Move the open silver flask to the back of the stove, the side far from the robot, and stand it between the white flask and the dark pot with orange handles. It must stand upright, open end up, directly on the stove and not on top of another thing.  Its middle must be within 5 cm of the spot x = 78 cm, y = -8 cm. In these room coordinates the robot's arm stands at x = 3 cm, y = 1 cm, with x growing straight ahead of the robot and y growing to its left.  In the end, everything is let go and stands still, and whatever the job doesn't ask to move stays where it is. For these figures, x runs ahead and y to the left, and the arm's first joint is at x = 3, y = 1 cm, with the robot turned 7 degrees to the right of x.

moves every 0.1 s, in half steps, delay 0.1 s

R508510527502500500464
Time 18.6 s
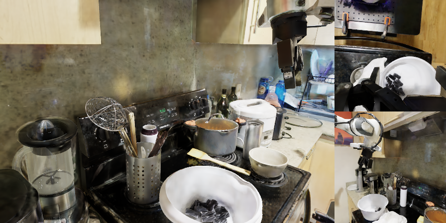C519 R579532382517596476439491421080e668472334

R516520555504500503464
R516522559504500503466
R521528574503498505475
R522530582503498505483
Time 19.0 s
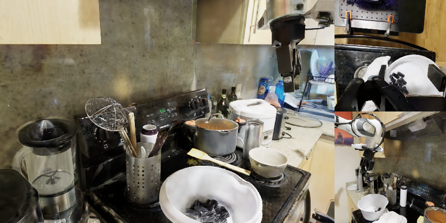C519 R580534387516596477439492421057e668472334

R527532593505498505492
R521526574505498505500
R521526576505498505500
R521526580505498505500
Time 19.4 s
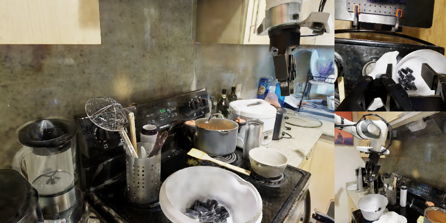C519 R584538399514597479439492421044e666471337

R525528593505498505500
R521524574506498503500
R523524578506498503500
R522526582506496503500
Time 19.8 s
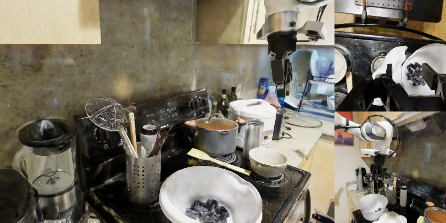C519 R587542408513597480439492421044e665471339

R525526593508496503500
R521520576506498503500
R521520580506498503500
R522520586506498503500
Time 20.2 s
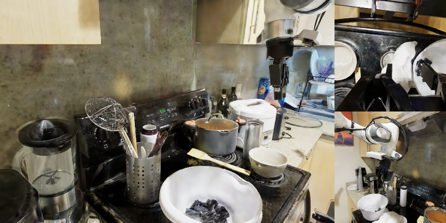C519 R590546418512598482440493421044e662470341

R524520599505496505500
R520514582506498503500
R520516586506498503500
R519518590506496503500
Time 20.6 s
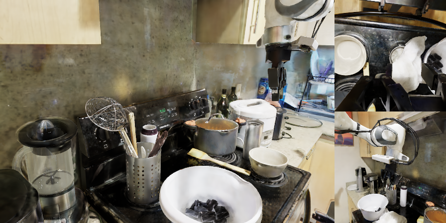C519 R593549429509598484440493420044e660470345

R524520601506496503500
R520514582506496501500
R522516586506498501500
R521518590506498501500
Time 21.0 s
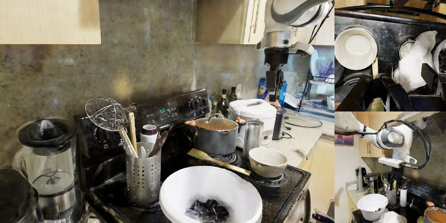C519 R596553439508599486440493420044e656470349

R525520601508498503500
R522516584506498503500
R522518586506496503500
R521518590506496503500
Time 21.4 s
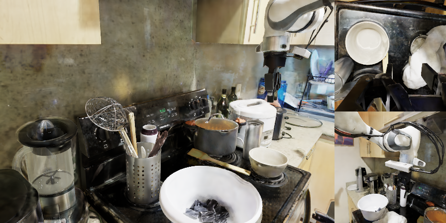C519 R599556450507599488440495420044e653470354

R522522600506496503500
R516516581
R516520585503498505500
R513522589503498507500
